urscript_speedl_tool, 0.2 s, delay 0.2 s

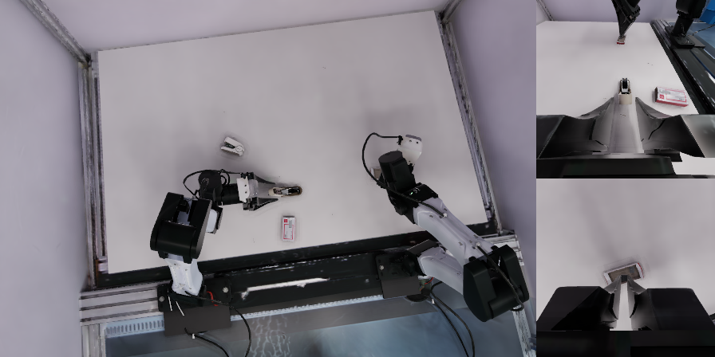R 349 1121 253, 18 76 63, 96 -1 -26, 11. L 14 1116 194, 99 10 14, 14 -2 -99, 37. Camera 1163, 0 98 20, 100 0 0

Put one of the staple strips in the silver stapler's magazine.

speedl(in_tool([-0.030, -0.098, -0.037, 0.15, -0.21, -0.07]), a=5) # right
rq_move(245) # right
speedl(in_tool([0.000, 0.000, 0.000, 0.00, 0.00, 0.00]), a=5) # left
rq_move(152) # left
